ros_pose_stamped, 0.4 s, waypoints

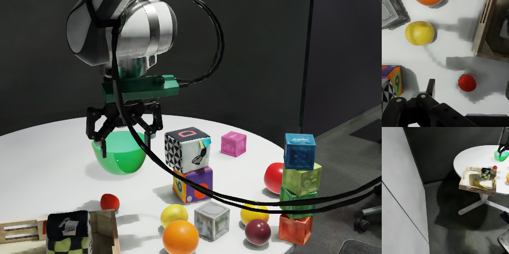R 619 -204 171, 1 0 -100, 60 80 0, 88. Camera 56 496 568, 47 -81 -36, -86 -51 0
pose: {position: {x: 0.6191, y: -0.2041, z: 0.1707}, orientation: {x: 0.319, y: 0.948, z: 0.000, w: 0.006}}
gripper: {position: 0.0880}

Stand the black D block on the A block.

pose: {position: {x: 0.5862, y: -0.3770, z: 0.1832}, orientation: {x: 0.234, y: 0.972, z: 0.001, w: 0.002}}
gripper: {position: 0.0882}
